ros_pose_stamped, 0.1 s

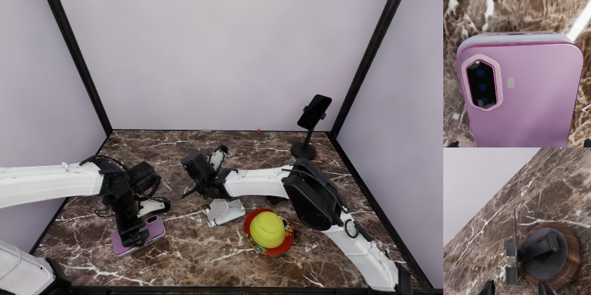R 433 69 86, 92 10 -38, -19 -72 -66, 34. L 176 257 48, -2 1 -100, -87 -50 1, 94. Camera -144 5 660, 76 0 -65, 0 -100 1
right_pose: {position: {x: 0.4328, y: 0.0688, z: 0.0857}, orientation: {x: -0.781, y: 0.281, z: -0.501, w: 0.245}}
right_gripper: {position: 0.0339}
left_pose: {position: {x: 0.1762, y: 0.2574, z: 0.0483}, orientation: {x: 0.866, y: -0.501, z: -0.009, w: 0.001}}
left_gripper: {position: 0.0943}

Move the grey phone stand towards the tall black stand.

right_pose: {position: {x: 0.4535, y: 0.0765, z: 0.0764}, orientation: {x: -0.777, y: 0.282, z: -0.502, w: 0.254}}
right_gripper: {position: 0.0344}
left_pose: {position: {x: 0.1796, y: 0.2544, z: 0.0859}, orientation: {x: 0.866, y: -0.501, z: 0.000, w: 0.003}}
left_gripper: {position: 0.0950}
